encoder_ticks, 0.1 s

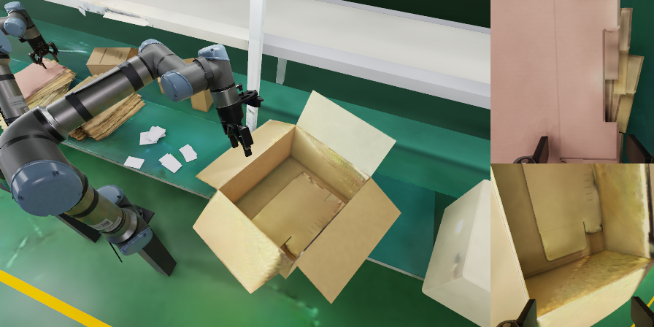R joints -116 -83 -92 -100 63 10, 262 -694 383, -27 -38 -88, -51 -72 47, 87. L joints -49 -125 -75 -75 89 -39, 609 629 103, -6 -7 -100, 98 -17 -4, 75. Camera -237 -911 1115, 52 22 -83, 38 -92 0
727,1105,1004,905,2759,2162,87,1494,621,1194,1196,3061,1599,75

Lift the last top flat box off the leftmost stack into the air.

727,1105,1004,905,2759,2162,87,1500,631,1176,1205,3060,1606,75
